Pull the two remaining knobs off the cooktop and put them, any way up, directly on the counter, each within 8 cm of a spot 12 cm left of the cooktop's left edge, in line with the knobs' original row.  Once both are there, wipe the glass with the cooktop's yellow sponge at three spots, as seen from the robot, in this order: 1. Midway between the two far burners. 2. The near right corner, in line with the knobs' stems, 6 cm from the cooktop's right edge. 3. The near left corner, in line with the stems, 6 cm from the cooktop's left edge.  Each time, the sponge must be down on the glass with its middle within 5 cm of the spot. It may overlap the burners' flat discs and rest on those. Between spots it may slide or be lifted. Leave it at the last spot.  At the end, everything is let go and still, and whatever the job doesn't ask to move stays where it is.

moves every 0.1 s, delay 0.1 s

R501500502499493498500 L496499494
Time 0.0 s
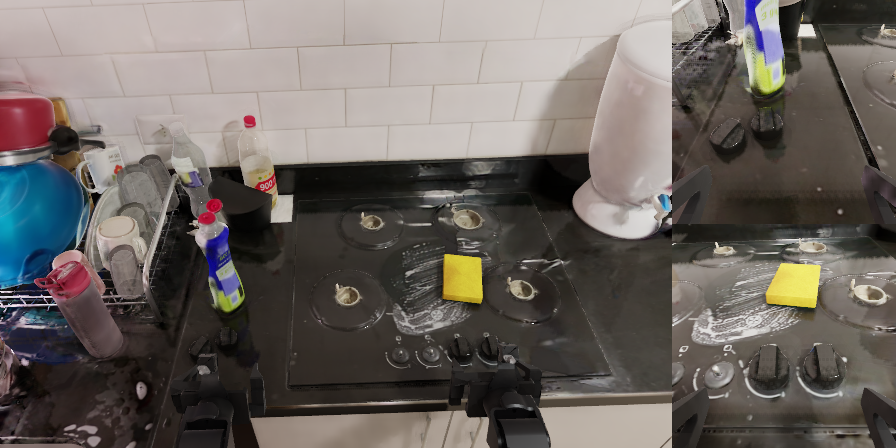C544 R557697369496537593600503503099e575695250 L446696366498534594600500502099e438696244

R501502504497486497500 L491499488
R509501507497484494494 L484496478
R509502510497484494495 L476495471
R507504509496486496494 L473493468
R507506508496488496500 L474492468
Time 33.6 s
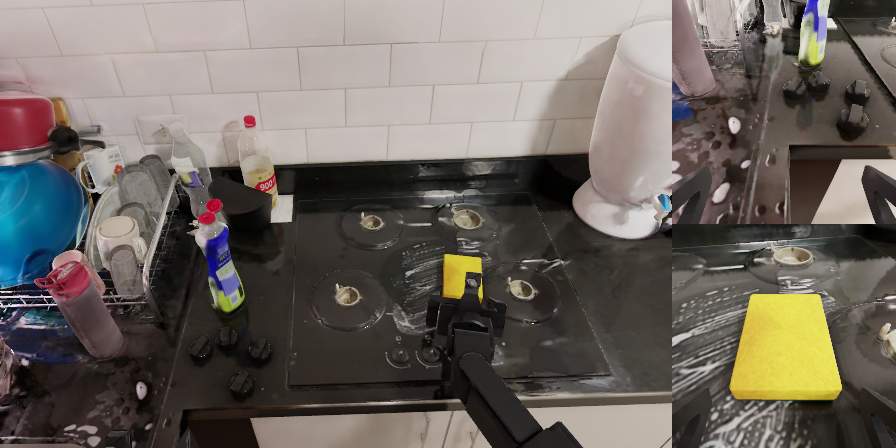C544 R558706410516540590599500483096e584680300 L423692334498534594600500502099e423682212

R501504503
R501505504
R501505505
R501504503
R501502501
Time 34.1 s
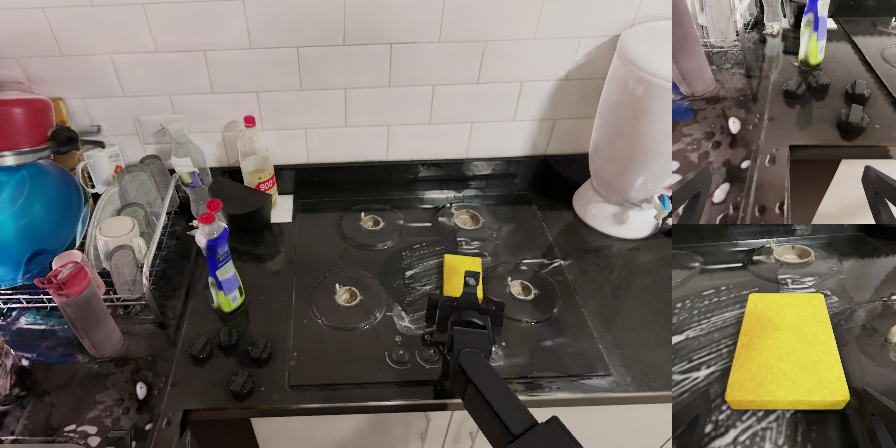C544 R558708412516540590599499483096e583680302 L423692334498534594600500502099e423682212

hold
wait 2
R500500499500500500495
R500500499500500500495
R500500499500500500490
R500500499500500500490
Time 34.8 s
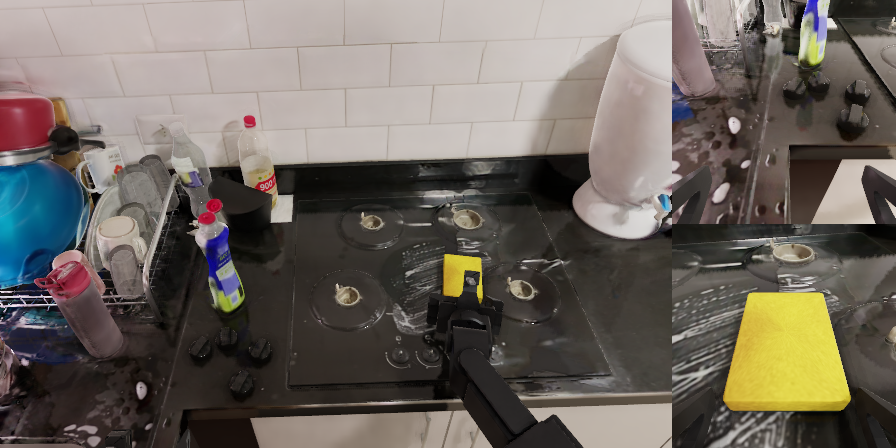C544 R558708412516540590599499483088e583680302 L423692334498534594600500502099e423682212

R500500499500500500490
R500500499500500500490
R500500500500500500490
R500500500500500500490
R500500500500500500490
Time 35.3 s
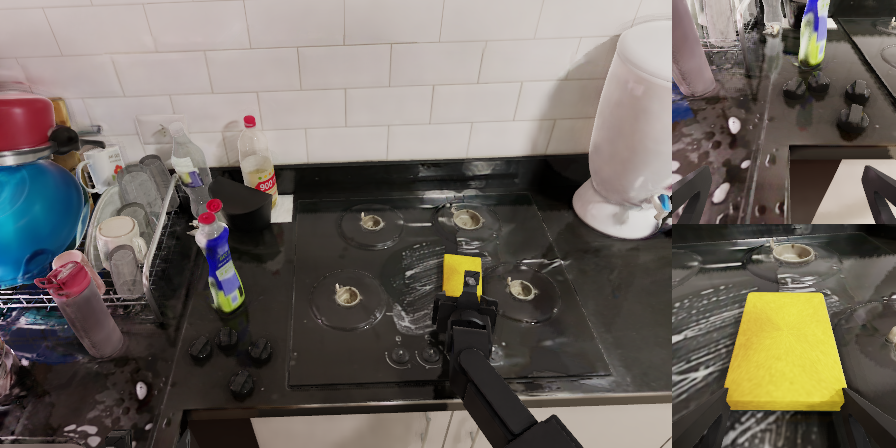C544 R558708412516540590599499483070e583680302 L423692334498534594600500502099e423682212

R500500500500500500490
R500500499500500500495
R500500499500500500495
R500501500500500500495
R501501500500500500505
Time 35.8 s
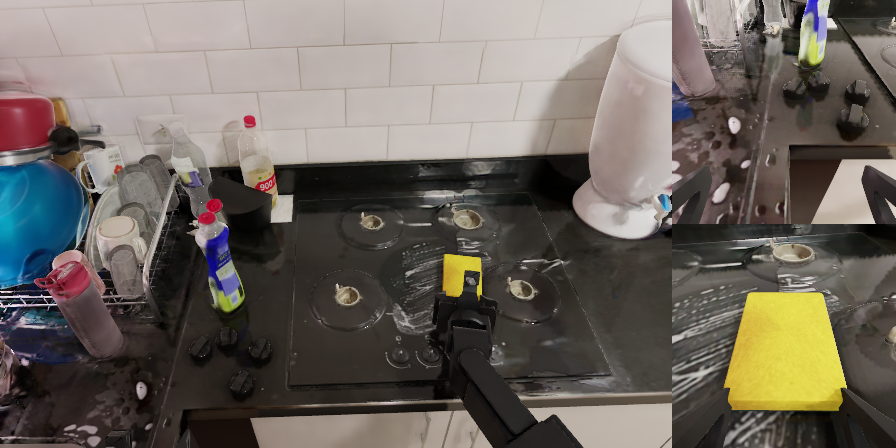C544 R558708412516540590598499483069e583679303 L423692334498534594600500502099e423682212

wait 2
R499493501
R499486503
R495478514500498501500
R490472525500496501500
R489475536501495501500
R490486540499495501500
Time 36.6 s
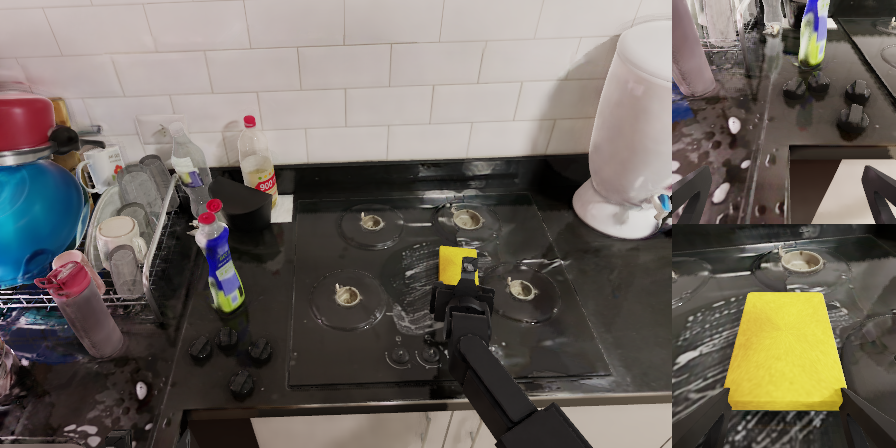C544 R555699419511541590599502487069e582676308 L423692334498534594600500502099e423682212

R491502532496496501500
R490505531496496501500
R491504533496496501500
R494501528497497501500
R494499528497497501500
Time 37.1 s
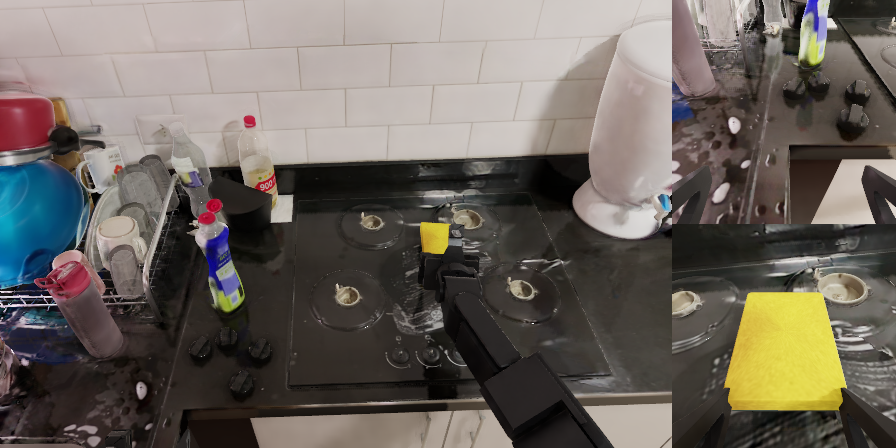C544 R549699435501546589600506495069e576666321 L423692334498534594600500502099e423682212

R493503528497497501500
R497503519497499500500
R497502516497499500500
R496504516497497500500
R500504513497500499500
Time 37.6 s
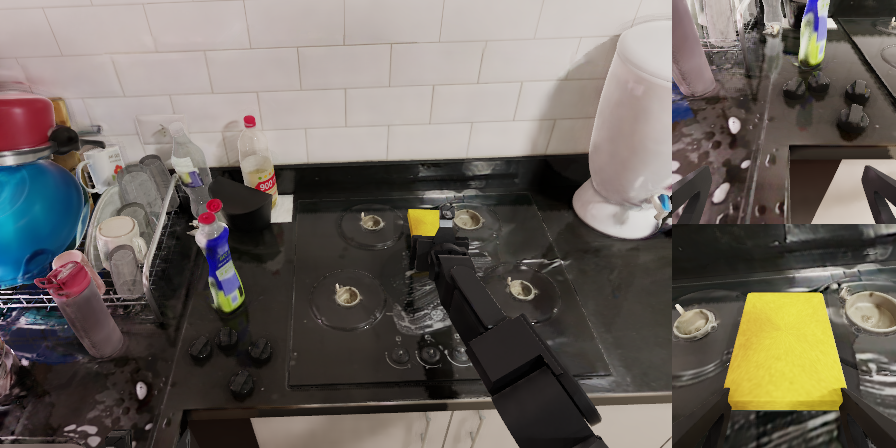C544 R545701444495549587600508501069e570656331 L423692334498534594600500502099e423682212

R499503509499500499500
R499512505
R502514501497500500500
R503511499497501499500
R502507499
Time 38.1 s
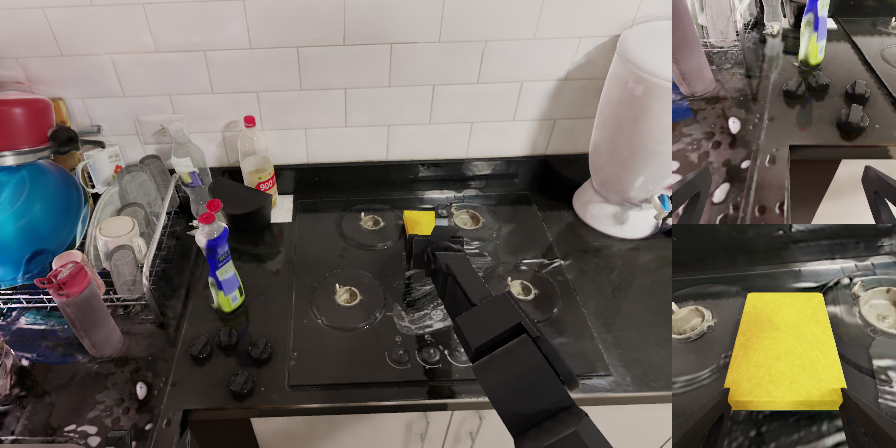C544 R544703447494549587600509502069e564648336 L423692334498534594600500502099e423682212

R502507499
R500506498
R500505498
R500505498500499497500
R501507497500498495500
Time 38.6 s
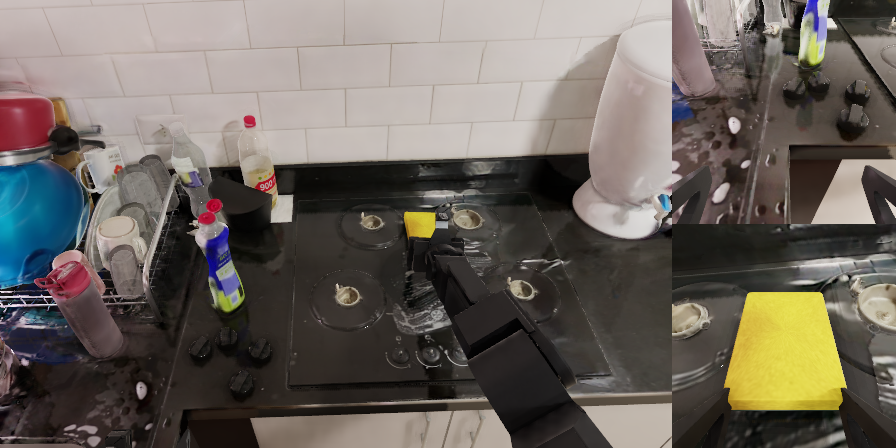C544 R545705447495548587600508502069e562647337 L423692334498534594600500502099e423682212

R501510495501497494500
R501510495503497494500
R501511495501498496500
R501513493
R502511494
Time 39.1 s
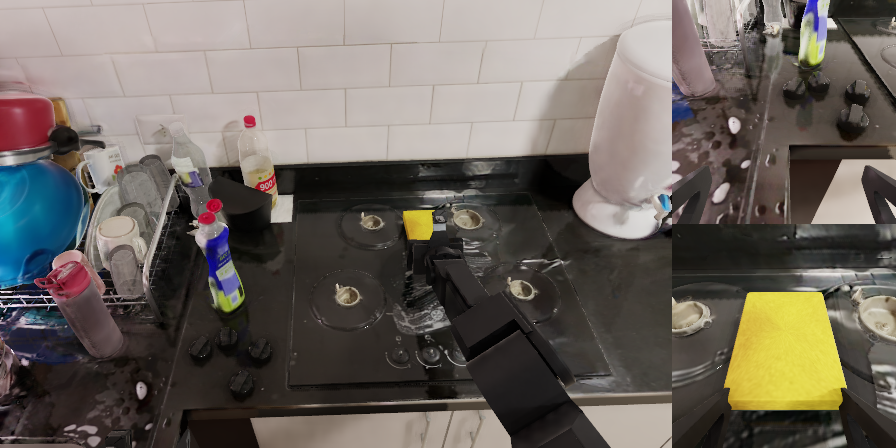C544 R545705446495545589600502505069e562647337 L423692334498534594600500502099e423682212

R499507496
R498506497
R500506497
R501506497
R501506497
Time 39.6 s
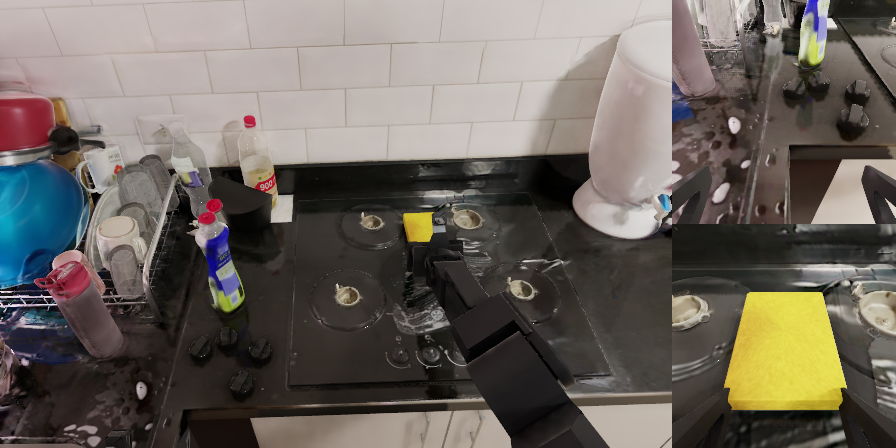C544 R544706446495546589600501505069e562647337 L423692334498534594600500502099e423682212

R501505497
R501504498
R499503498
hold
R500502499
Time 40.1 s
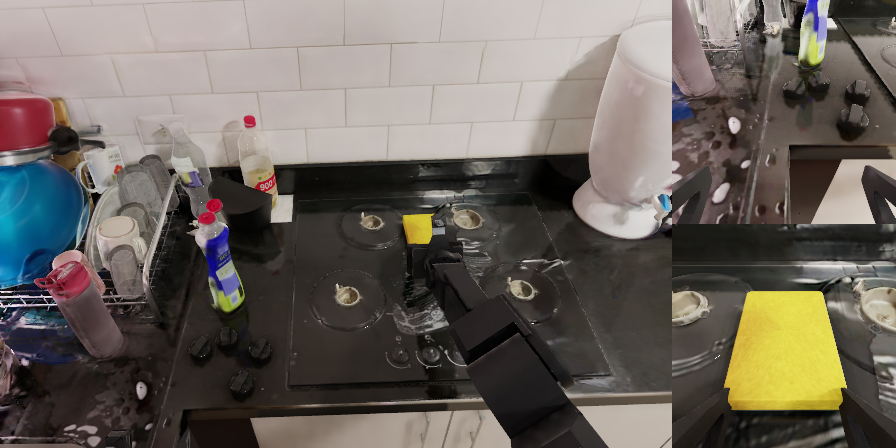C544 R544707446495546589600501505069e562648336 L423692334498534594600500502099e423682212

hold
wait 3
R501502499501500500500
R502504498502501499500
R501505493502501499500
R501504489
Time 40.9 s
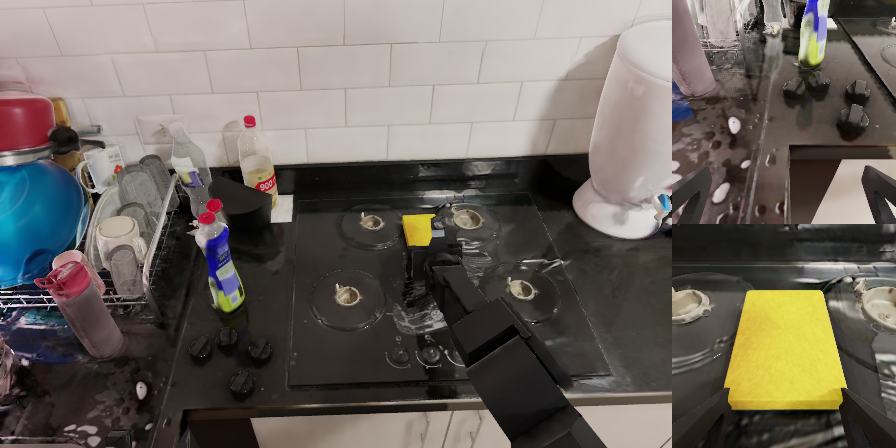C544 R544708445496545589600500504069e564651334 L423692334498534594600500502099e423682212

R500502482503499501500
R501498479504499501500
R501490477
R502481478501500500500
R504471476
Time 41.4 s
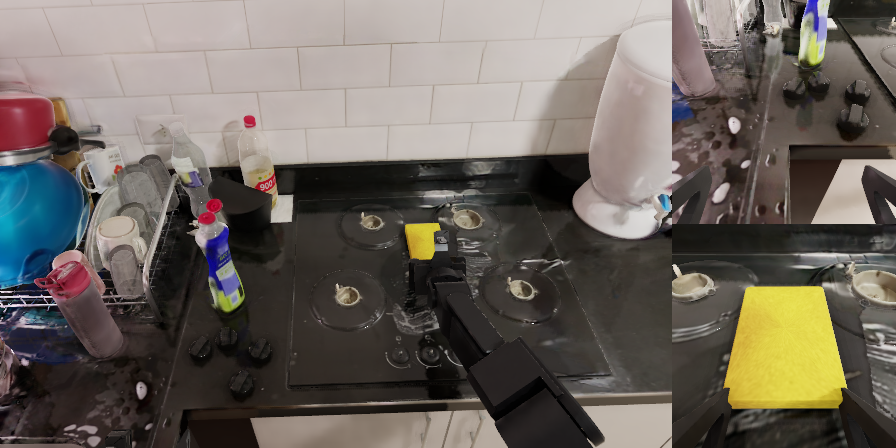C544 R546708434497545589600500504069e574665322 L423692334498534594600500502099e423682212

R504462476504500501500
R507458477506500501500
R507459478506499502500
R508465479505499502500
R517474478504500501500
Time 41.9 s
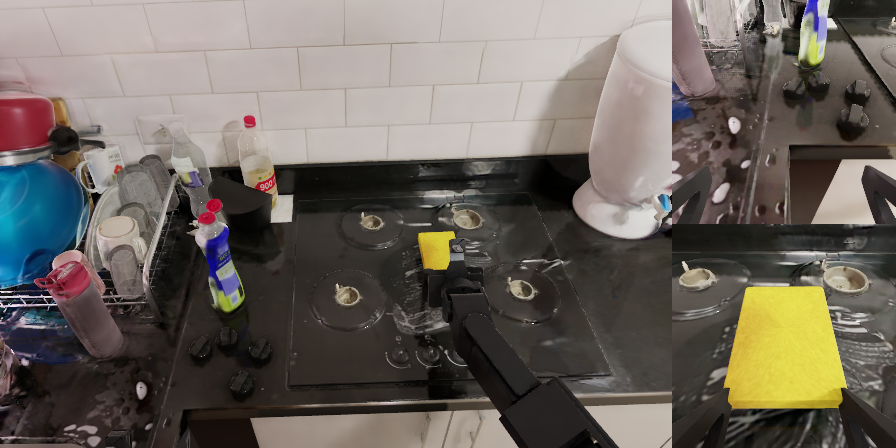C544 R550700422498545589600499503069e586672311 L423692334498534594600500502099e423682212

R523480478504500501500
R527484477504500501500
R519486485503500501500
R518487485503500501500
R520485483504500502500e517503477
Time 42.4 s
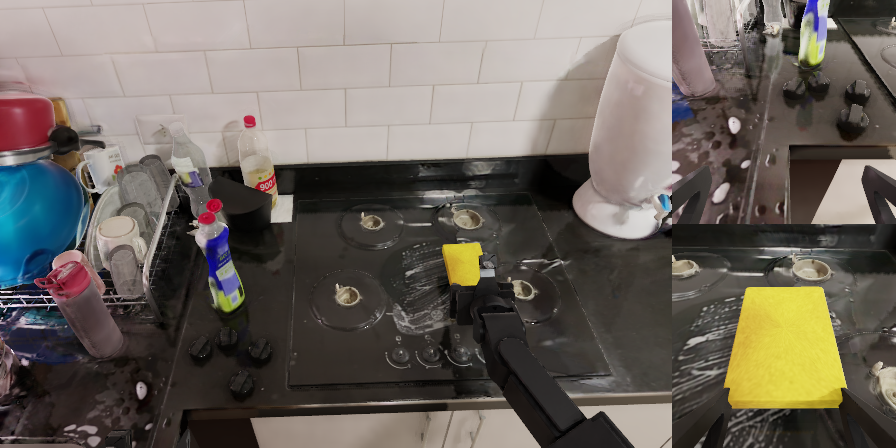C544 R562697410498544590600499502069e598674298 L423692334498534594600500502099e423682212

R526488476503500501500e521502470
R523490484
R521487486
R520484484504500502500
R526488476503500501500
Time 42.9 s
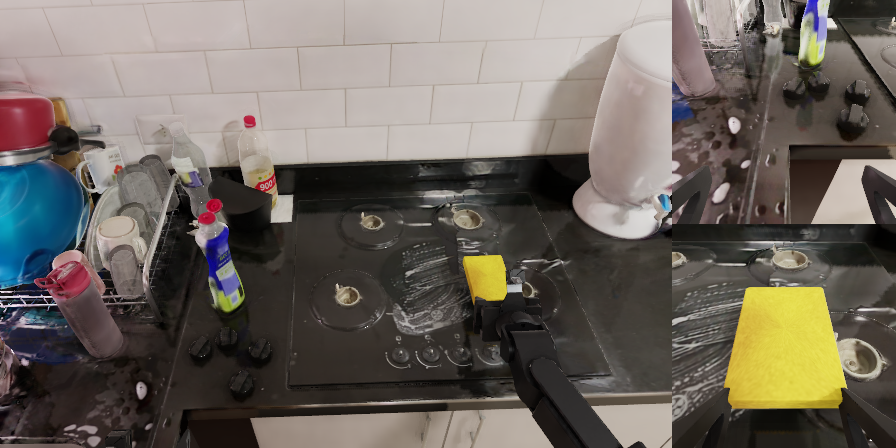C544 R572697400497543590600500503069e606674288 L423692334498534594600500502099e423682212

R522491483
R520487485
R520484484504499501500
R526488477
R523491484
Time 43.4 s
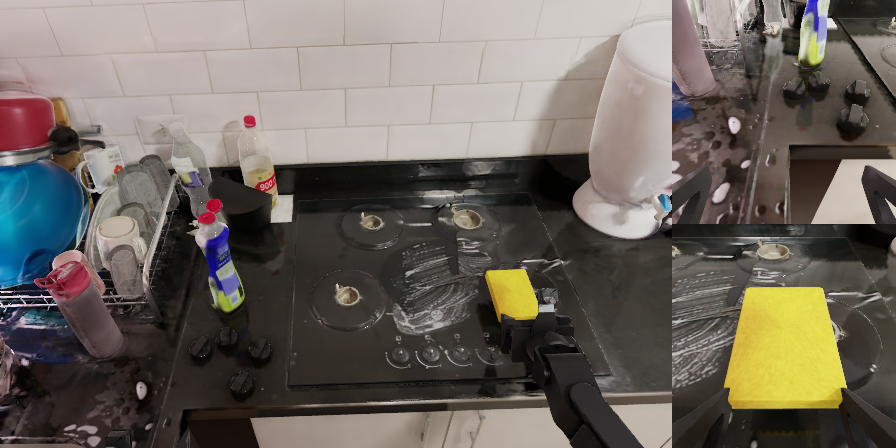C544 R584698389498544590600499503069e615672276 L423692334498534594600500502099e423682212

R519487486
R519485484504500502500
R526489476
R522491484
R518492487
